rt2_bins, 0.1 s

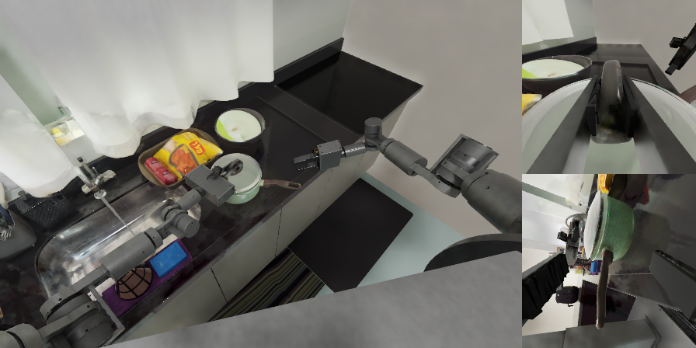R 677 -299 123, 10 96 -26, 25 -28 -93, 75. L 692 -34 153, 65 -75 -13, -75 -66 0, 16. Base. Head -11 52. Camera 61 -12 891, 61 -13 -78, -20 -98 0

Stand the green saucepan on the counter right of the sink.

0 128 128 128 128 128 128 53 128 128 125 128 128 128 255 128 128 128 128 128
